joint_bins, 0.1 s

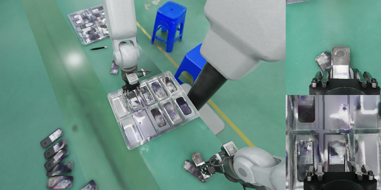R joints 39 58 -122 102 71 -27 -9, 376 -169 37, 1 10 -99, 99 -11 0, 54. L joints 133 43 -37 -114 -34 18 1, 281 303 41, 11 -12 -99, -98 16 -13, 46. Camera 522 177 755, -25 -40 -88, -85 52 0

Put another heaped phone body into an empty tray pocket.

141 119 117 135 130 132 126 153 128 135 116 126 116 132 134 101
